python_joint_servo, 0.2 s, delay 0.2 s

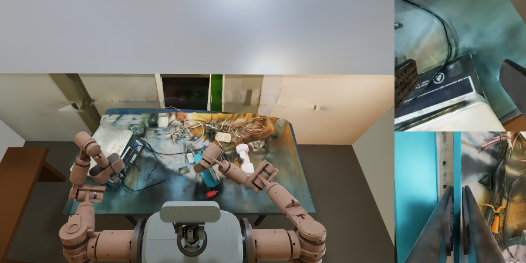R joints -38 102 38 -86 10 116 26, 470 -82 94, 44 -11 -89, 39 -87 30, 5. L joints 30 68 -65 -97 126 -140 -85, 355 417 142, -1 1 -100, -70 72 1, 82. Camera -122 -27 1312, 55 1 -83, 0 -100 -2
right.servo_j([-0.664, 1.779, 0.668, -1.499, 0.171, 2.023, 0.453])
right.gripper.move(0.005)
left.servo_j([0.530, 1.192, -1.134, -1.686, 2.200, -2.435, -1.483])
left.gripper.move(0.082)

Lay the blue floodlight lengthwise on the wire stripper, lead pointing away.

right.servo_j([-0.699, 1.744, 0.694, -1.557, 0.059, 2.103, 0.606])
right.gripper.move(0.000)
